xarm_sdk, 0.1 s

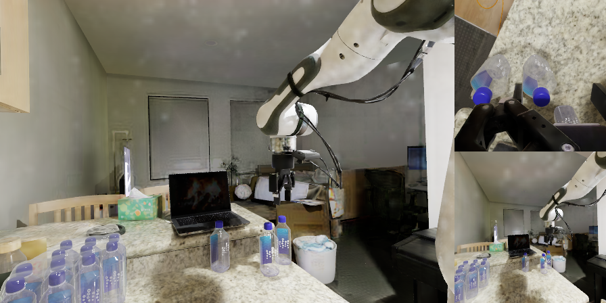R 455 -254 267, 3 1 -100, -7 100 1, 76. Camera 41 409 439, 71 -70 1, -70 -71 -3
arm.set_servo_cartesian([454.8, -253.6, 266.9, 179.6, 1.9, -175.8])
arm.set_gripper_position(723)

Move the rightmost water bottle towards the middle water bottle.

arm.set_servo_cartesian([481.4, -290.5, 254.8, 179.4, 1.4, -176.6])
arm.set_gripper_position(725)
